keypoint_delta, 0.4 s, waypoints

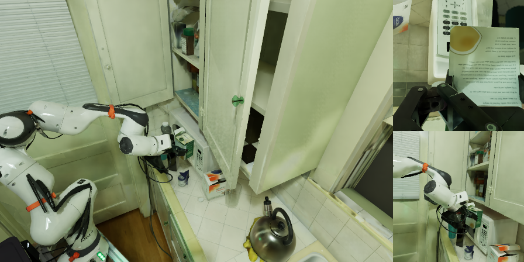R -73 727 848, 59 54 60, -69 -4 72, 73. Camera 1006, 0 59 81, 100 -1 0

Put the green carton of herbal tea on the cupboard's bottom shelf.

R483377652462499544510502480
